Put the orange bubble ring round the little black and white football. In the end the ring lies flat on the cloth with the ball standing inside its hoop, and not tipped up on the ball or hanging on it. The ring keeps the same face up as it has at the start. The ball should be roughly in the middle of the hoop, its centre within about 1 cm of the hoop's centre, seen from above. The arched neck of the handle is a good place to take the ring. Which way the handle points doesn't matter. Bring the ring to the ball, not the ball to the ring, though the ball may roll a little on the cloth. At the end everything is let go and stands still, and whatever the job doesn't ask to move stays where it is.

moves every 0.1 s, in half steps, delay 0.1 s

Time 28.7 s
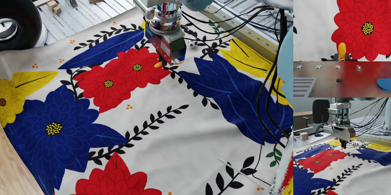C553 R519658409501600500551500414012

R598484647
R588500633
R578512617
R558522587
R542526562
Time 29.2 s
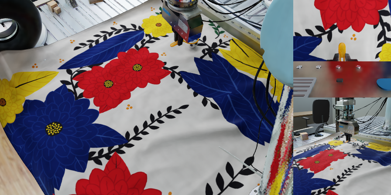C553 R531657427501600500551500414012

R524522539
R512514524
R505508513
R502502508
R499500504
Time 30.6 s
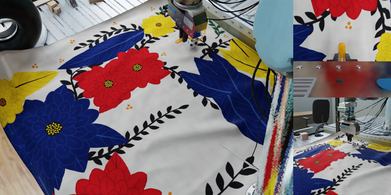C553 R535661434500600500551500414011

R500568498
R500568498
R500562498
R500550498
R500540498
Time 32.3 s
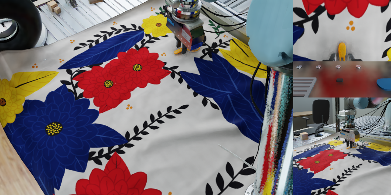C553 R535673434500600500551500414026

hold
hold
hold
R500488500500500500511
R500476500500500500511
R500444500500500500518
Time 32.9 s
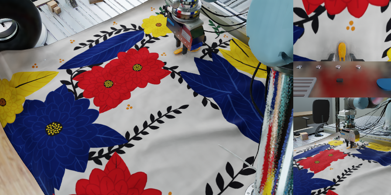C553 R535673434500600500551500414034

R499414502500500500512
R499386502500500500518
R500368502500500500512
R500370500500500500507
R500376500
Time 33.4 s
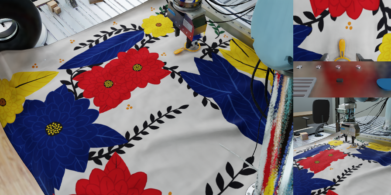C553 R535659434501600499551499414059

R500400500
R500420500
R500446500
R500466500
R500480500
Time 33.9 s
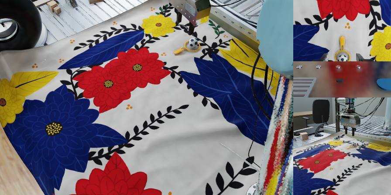C553 R535647434501600499551499414059

R500488500
R500492500
R500496500
hold
hold
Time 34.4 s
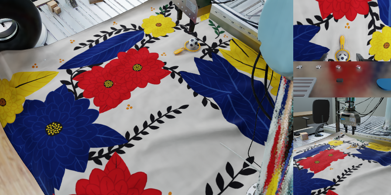C553 R535645434501600499551499414059

hold
hold
hold
hold
hold
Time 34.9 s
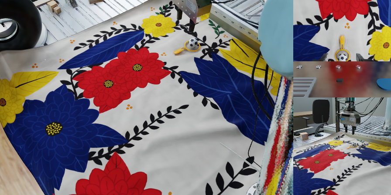C553 R535645434501600500551499414059

hold
hold
hold
hold
hold
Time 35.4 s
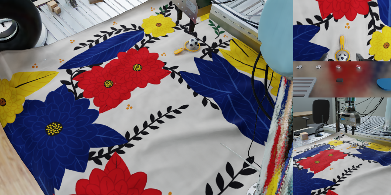C553 R535645434501600500551499414059

hold
hold
hold
hold
hold
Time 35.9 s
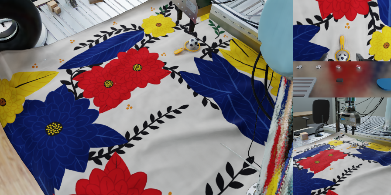C553 R535645434501600500551499414059

done
